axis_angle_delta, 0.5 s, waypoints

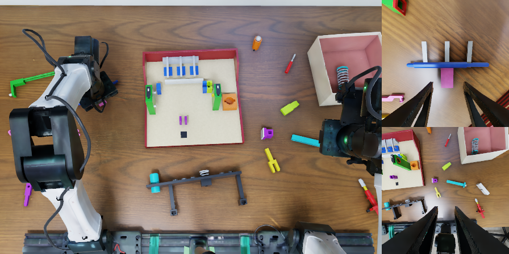R 220 -267 269, 36 -2 -93, -7 -100 0, 31. L 411 293 33, 16 11 -98, 57 -82 0, 53. Camera 24 27 900, 32 0 -95, 0 -100 0

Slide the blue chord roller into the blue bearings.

right position: 0.0 0.0 0.0; rotation: -0.67 -0.24 -0.70 0.1; gripper: 3.0
left position: 0.1 0.1 -1.5; rotation: -0.74 0.48 -0.47 1.0; gripper: 5.4
